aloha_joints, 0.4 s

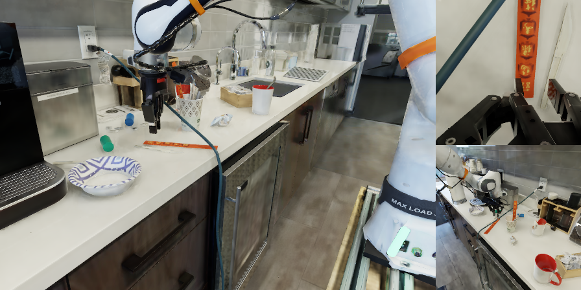R joints 3 26 3 -101 -3 128 -22, 653 64 56, -1 0 -100, -48 88 0, 34. Camera 84 636 343, 48 -79 -39, -84 -54 5
[0.044, 0.457, 0.060, -1.762, -0.049, 2.230, -0.392, 0.38]

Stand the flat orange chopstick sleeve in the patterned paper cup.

[0.037, 0.504, 0.062, -1.745, -0.043, 2.274, -0.409, 0.39]
